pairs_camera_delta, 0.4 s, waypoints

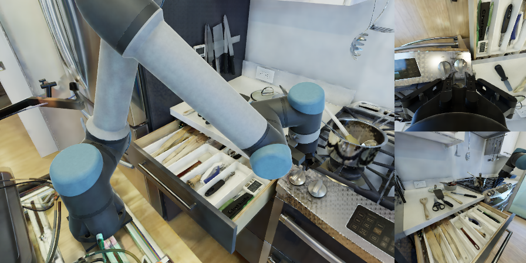R 323 97 733, 28 61 74, -59 -50 64, 27. Camera 618, -2 -82 -58

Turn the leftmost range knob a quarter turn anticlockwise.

position x=-5 y=+12 z=+8 rotation rx=-0.3 ry=-1.0 rz=-1.2 grip=-1
